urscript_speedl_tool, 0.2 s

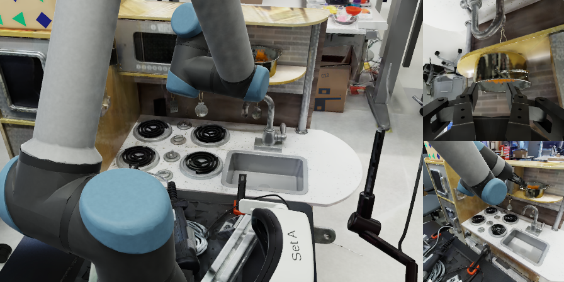R 89 445 1062, 48 57 67, -81 -1 59, 37. Camera 786, 0 56 83, 100 0 0

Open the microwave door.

speedl(in_tool([0.016, 0.031, -0.040, -0.16, -0.11, -0.11]), a=5)
rq_move(143)
